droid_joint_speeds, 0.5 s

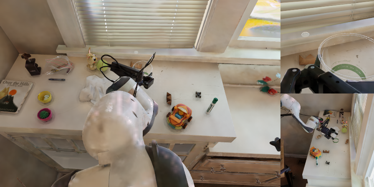R joints 21 21 -32 -115 -119 147 -34, 717 -192 101, 70 -65 -30, -68 -73 1, 88. Camera 147 5 775, 55 -18 -82, -30 -95 0

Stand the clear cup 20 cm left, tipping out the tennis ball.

[-0.01, 0.03, 0.01, 0.01, 0.00, 0.01, 0.02, 0.00]
